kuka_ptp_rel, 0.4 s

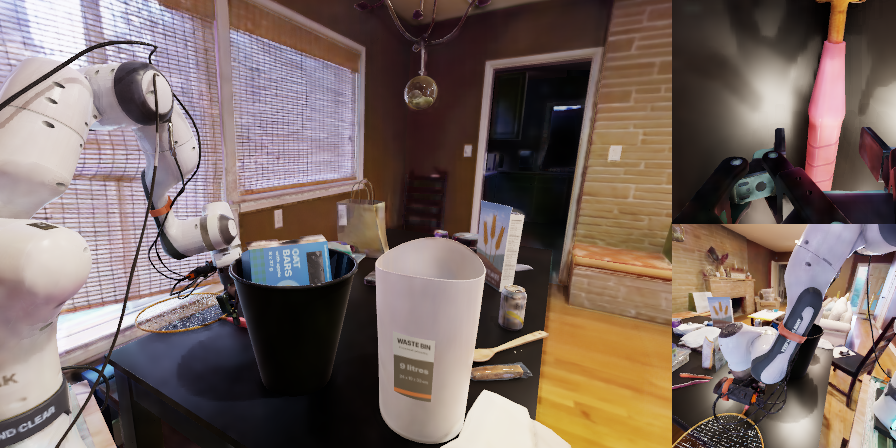R joints 37 31 -7 -122 -22 147 121, 491 246 30, 7 -24 -97, 94 33 -1, 58. Camera 18 -608 517, 69 69 -21, 71 -71 0

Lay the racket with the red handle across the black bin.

PTP_REL {A1 -0.02, A2 0.53, A3 -0.03, A4 0.15, A5 -0.10, A6 0.37, A7 0.14}
